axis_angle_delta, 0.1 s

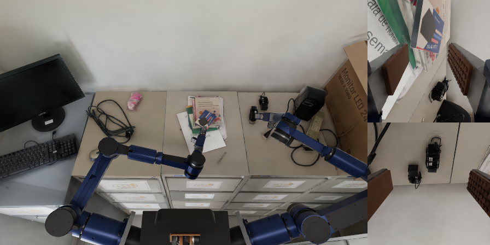R 527 -416 197, 57 -7 -82, 12 99 -1, 74. L 498 -103 92, 87 -23 -44, 43 -11 90, 42. Camera -91 -1 1134, 53 1 -85, 1 -100 -1

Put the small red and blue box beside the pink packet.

right position: 0.0 0.0 0.0; rotation: 0.61 -0.01 -0.79 0.1; gripper: 7.5
left position: 0.7 -0.3 -1.5; rotation: 0.39 0.86 -0.32 0.4; gripper: 4.1
